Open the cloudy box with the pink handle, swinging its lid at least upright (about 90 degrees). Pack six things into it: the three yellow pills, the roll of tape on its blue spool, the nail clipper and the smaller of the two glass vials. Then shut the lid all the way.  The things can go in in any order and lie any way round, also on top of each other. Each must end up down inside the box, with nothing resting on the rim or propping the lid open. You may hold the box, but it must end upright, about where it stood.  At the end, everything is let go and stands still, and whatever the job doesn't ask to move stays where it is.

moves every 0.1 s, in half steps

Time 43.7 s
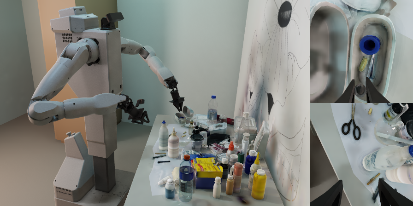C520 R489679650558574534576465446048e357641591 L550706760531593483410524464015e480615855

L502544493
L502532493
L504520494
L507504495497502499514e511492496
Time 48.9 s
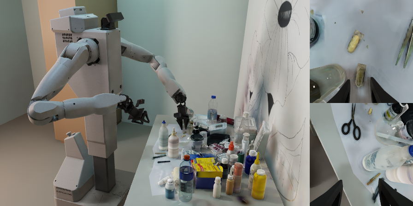C520 R489678650558574534576465446048e357641591 L552716704510589455411528537026e503629821

L506526492
L506518494
L505514496
L503510497
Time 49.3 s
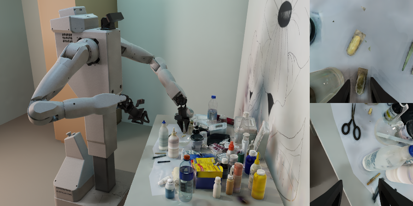C520 R489678650558574534576465446048e357641591 L553719703510589455411528536026e503631819

L502508499
L501504497
hold
hold
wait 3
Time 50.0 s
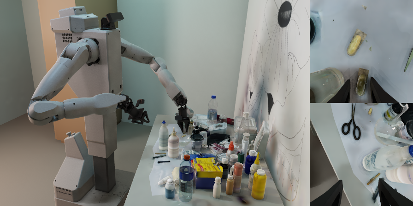C520 R489678650558574534576465446048e357641591 L553720702510588454411528536026e503632818

L500504500500500500474
L500506500500500500474
L498504501500500500488
L498504501500500500492
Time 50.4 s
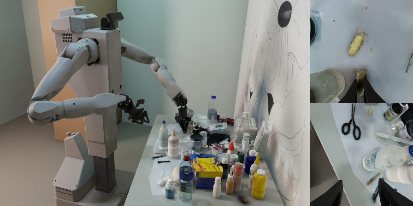C520 R489678650558574534576465446048e357641591 L553720702510588454411529536009e503632818

L491488503500500500492
L483468506500498500492
L471440514500494500492
L469422526500492500492
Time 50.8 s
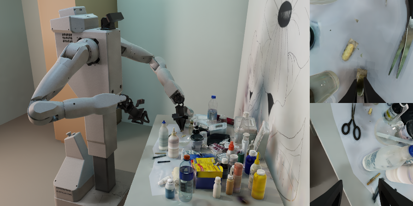C520 R489678650558574534576465446048e357641591 L547714702510588454410528534009e502630822

L470428555502484499492
L470442576504476499492
L467462599504470501492
L459480614506466504492
